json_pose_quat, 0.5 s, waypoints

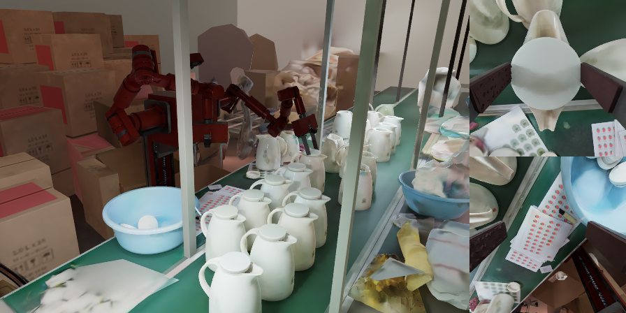R 290 -191 279, 0 0 -100, -82 -57 0, 94. L 536 324 232, 36 -2 -93, -8 -100 -1, 77. Camera 1133 -1244 794, -53 78 -34, 83 56 0
{"right": {"position": [0.290, -0.191, 0.279], "rotation": [0.000, -0.886, 0.464, 0.002], "gripper": 0.094}, "left": {"position": [0.536, 0.324, 0.232], "rotation": [0.003, 0.982, -0.041, 0.185], "gripper": 0.077}}

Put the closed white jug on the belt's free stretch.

{"left": {"position": [0.536, 0.322, 0.214], "rotation": [0.002, 0.982, -0.037, 0.186], "gripper": 0.036}}
